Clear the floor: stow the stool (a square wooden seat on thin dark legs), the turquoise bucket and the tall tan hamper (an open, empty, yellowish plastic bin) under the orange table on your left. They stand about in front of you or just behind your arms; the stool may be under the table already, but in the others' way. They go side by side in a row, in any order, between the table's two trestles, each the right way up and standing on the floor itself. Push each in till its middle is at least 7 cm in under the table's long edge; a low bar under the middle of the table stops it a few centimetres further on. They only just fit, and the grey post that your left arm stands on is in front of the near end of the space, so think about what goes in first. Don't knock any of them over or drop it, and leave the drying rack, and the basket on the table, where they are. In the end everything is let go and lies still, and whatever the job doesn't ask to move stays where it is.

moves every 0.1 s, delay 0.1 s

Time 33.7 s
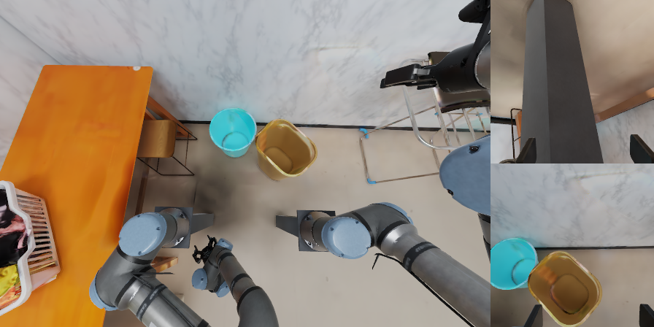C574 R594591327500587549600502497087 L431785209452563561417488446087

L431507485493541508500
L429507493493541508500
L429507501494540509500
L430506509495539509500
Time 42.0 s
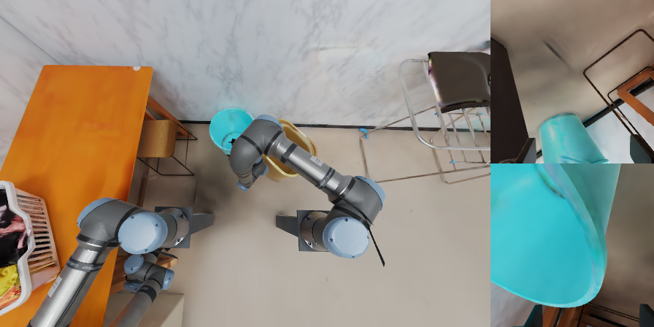C574 R470791359442569543479539410087 L380789226514566574420463548087

R501505495500504506500
R500502498500502503500
hold
hold
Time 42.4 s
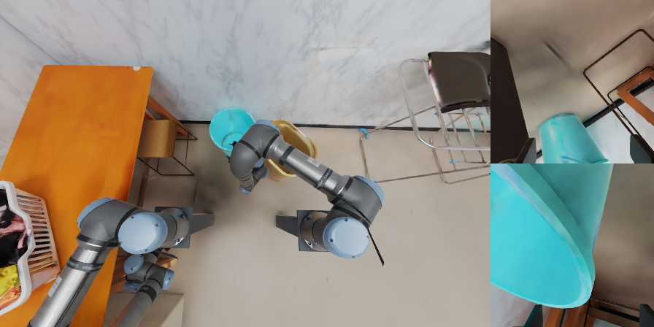C574 R471792357440566545474538411087 L380789226514566574420463548087

hold
hold
R496503504500500500487
R493507507500500500487
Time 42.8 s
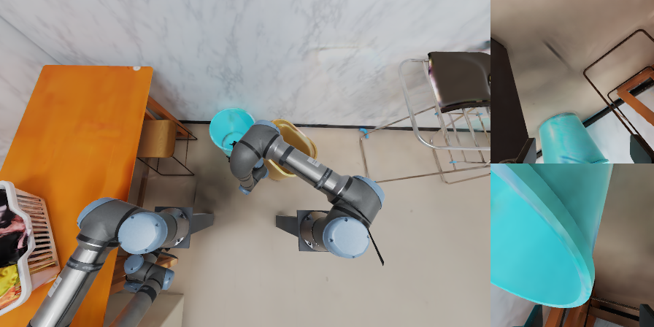C574 R471792358440566545474538411087 L380789226514566574420463548087

R490511509500500500487
R489513510
R489513511
R489513510
